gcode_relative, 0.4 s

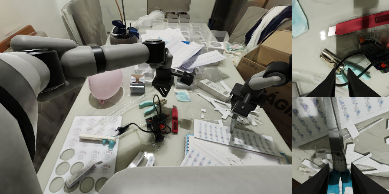R 417 -296 85, 3 -2 -100, 64 77 0, 31. L 500 -21 94, -6 -13 -99, -93 37 1, 17. Base. Camera 63 61 525, 70 0 -72, -1 -100 -1

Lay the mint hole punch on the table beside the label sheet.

T1 G91 G1 X-20.1 Y49.9 Z0.5 A0.3 B-0.4 C-7.6 S26.9
T2 G91 G1 X8.0 Y28.4 Z-3.1 A-2.1 B0.5 C9.6 S18.9
